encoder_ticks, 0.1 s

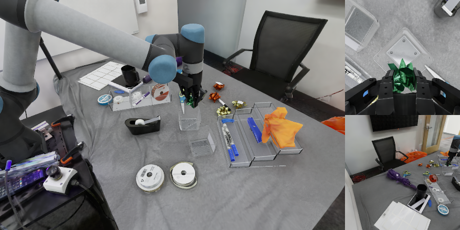R joints -213 -53 82 -119 -90 136, 662 -265 130, 0 0 -100, -20 98 0, 28. Camera 273 -731 613, 39 63 -67, 82 -57 -6
-372,1447,2975,699,1026,3595,28

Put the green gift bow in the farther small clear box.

-382,1426,3008,687,1026,3620,0
